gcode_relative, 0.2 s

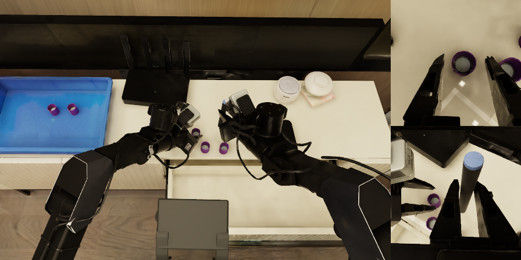R 543 -79 172, 77 45 -45, 51 -86 0, 14. L 543 -1 46, 52 -56 -65, -74 -68 0, 40. Camera 150 1 854, 44 0 -90, 3 -100 2

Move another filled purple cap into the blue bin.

T1 G91 G1 X0.0 Y0.0 Z0.0 A0.0 B0.0 C0.0 S0.0
T2 G91 G1 X0.4 Y0.2 Z-5.6 A-0.1 B-0.2 C0.0 S40.0
